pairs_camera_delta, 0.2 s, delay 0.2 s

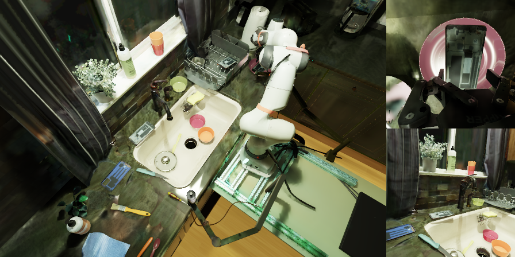R 509 -471 1619, -1 53 85, 77 54 -33, 88. Camera 1182, 0 -52 -85

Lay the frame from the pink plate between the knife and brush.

position x=+2 y=+6 z=+18 rotation rx=+0.2 ry=+0.1 rz=+0.2 grip=+1
